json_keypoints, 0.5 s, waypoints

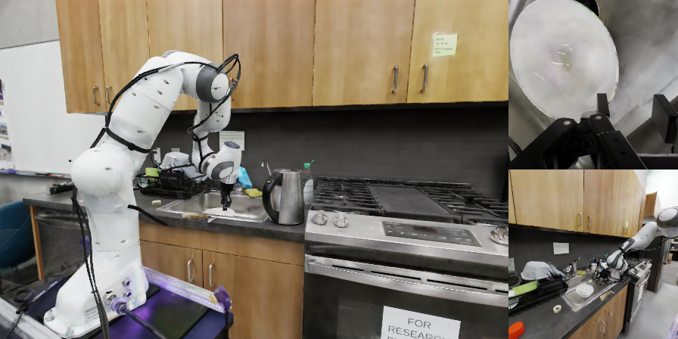R 594 74 156, 33 36 -87, -60 -63 -49, 41. Camera -374 -591 501, 88 45 -14, 46 -89 0
{"arm": {"points": [555.2, 30.6, 260.9, 612.8, 93.3, 171.0, 576.1, 54.7, 141.2]}}

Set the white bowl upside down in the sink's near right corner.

{"arm": {"points": [580.8, 59.7, 191.5, 639.3, 121.8, 101.6, 601.9, 83.0, 71.7]}}
